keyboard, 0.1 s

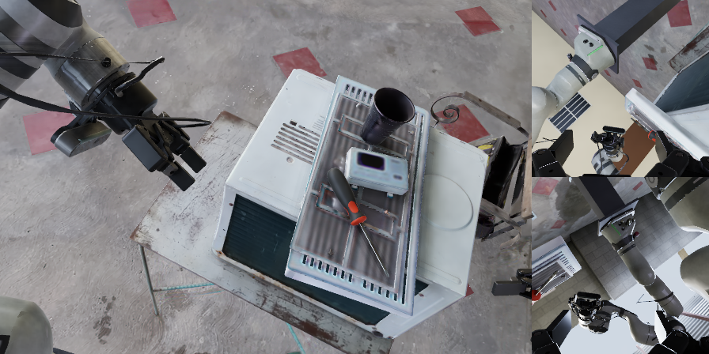R 409 555 159, -99 11 -6, -1 -56 -83, 88. L -22 560 335, 74 42 -53, 14 67 73, 88. Camera 1007, 12 85 52, 99 -14 0

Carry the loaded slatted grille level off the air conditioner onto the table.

R> a1 f5 s1 k3 e2 j2 L> d7 f4 s2 k3 q3
